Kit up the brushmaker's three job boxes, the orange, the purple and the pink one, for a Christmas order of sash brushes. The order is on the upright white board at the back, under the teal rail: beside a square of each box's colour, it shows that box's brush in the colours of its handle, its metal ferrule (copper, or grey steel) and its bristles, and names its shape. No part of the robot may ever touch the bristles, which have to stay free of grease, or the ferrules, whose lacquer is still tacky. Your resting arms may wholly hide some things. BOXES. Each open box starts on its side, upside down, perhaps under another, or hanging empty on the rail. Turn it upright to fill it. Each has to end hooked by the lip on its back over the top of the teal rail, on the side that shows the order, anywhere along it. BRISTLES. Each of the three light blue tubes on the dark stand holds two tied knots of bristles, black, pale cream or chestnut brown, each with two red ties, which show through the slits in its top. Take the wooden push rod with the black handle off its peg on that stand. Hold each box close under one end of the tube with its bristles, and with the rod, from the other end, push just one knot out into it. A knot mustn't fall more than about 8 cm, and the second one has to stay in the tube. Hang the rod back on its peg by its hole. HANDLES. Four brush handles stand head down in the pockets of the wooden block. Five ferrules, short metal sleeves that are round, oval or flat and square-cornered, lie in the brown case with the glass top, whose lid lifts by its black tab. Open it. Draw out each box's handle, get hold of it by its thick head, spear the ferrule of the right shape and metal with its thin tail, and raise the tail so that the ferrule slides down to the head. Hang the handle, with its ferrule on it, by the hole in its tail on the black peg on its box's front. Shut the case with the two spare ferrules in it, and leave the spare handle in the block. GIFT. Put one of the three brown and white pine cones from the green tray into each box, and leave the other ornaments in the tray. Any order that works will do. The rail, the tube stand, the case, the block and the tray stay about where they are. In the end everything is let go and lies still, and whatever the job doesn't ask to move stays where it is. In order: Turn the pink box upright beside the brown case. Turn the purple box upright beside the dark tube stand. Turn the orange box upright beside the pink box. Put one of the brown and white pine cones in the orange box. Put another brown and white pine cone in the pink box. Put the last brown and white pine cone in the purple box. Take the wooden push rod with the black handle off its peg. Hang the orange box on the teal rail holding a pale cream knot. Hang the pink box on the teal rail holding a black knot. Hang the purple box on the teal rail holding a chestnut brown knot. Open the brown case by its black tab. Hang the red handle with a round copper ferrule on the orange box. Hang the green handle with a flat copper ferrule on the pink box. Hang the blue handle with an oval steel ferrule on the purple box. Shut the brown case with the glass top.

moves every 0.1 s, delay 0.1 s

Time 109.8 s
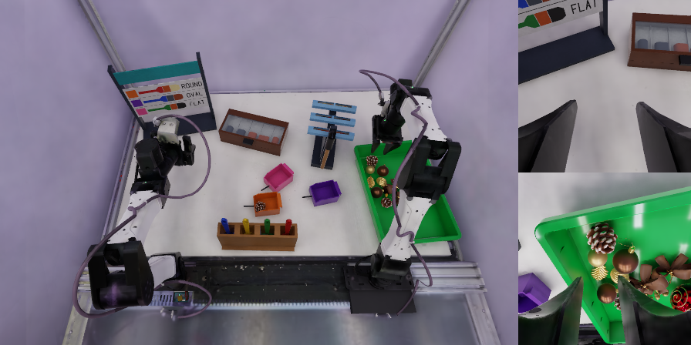C561 R597720393496599512599505489036 L435696387519531593598500480064

hold
hold
hold
R500514499501500500514
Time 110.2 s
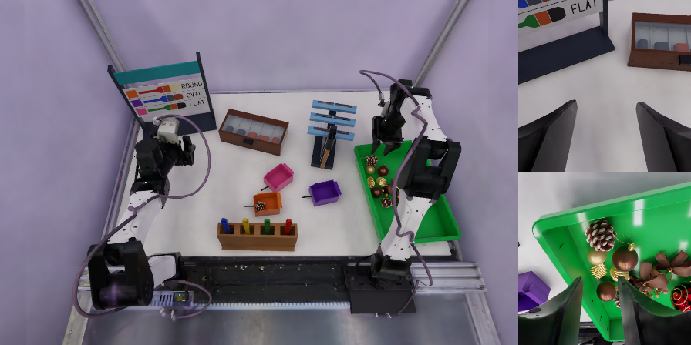C561 R597720392496599511599505489036 L435696387519531593598500480064

R500525498501500500514
R500527498501500500510
R500525502
R501520509504500500500
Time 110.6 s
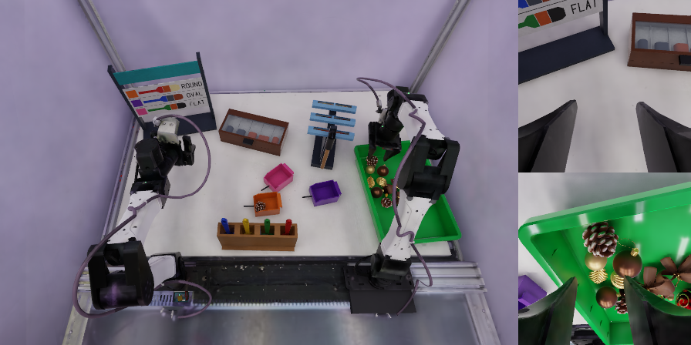C561 R597726390496600509599505488048 L435696387519531593598500480064

R501521508504500500500
R500518506
R500519503
R499517504
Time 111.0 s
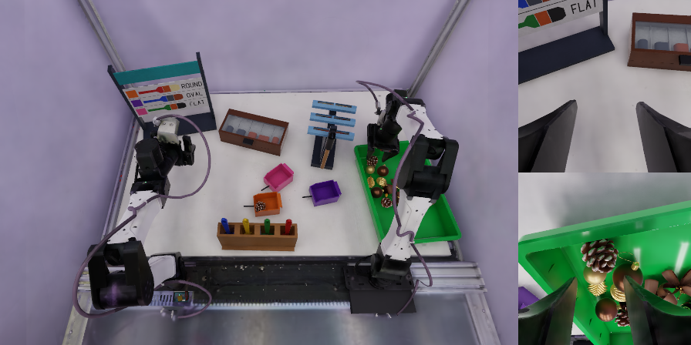C561 R597730391496599511599505488048 L435696387519531593598500480064

R499517503
R499517502
R499517502
R499516501
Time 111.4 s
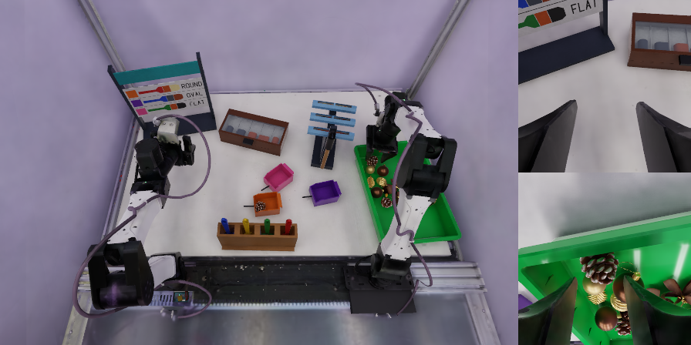C561 R598733392496599512599505488048 L435696387519531593598500480064

R499515501
R498512500
R498509500
R498507500
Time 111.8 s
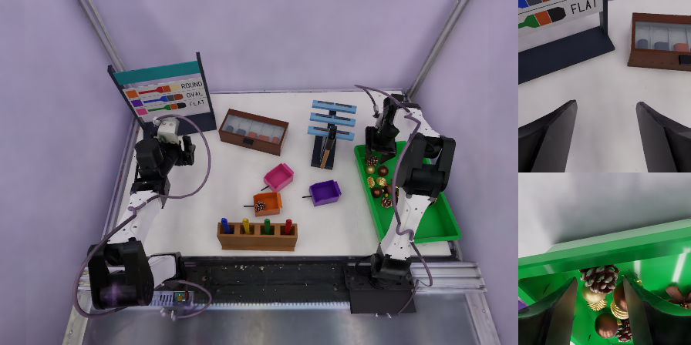C561 R598736393497599512599505488048 L435696387519531593598500480064

R498507499
R498507499
R498507499
R498506499
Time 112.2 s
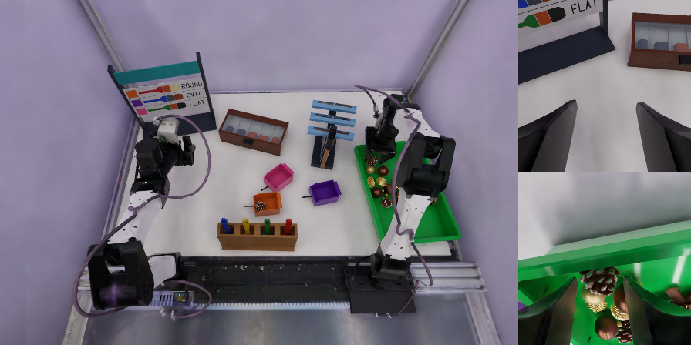C561 R598736393497599512599505488048 L435696387519531593598500480064

R499504500
R499502500
hold
hold
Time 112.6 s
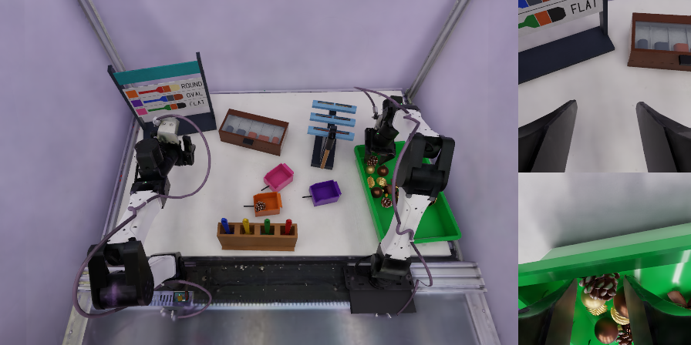C561 R598738393497599512599505488048 L435696387519531593598500480064

hold
hold
R500499500499499500460
R500499500500499500460
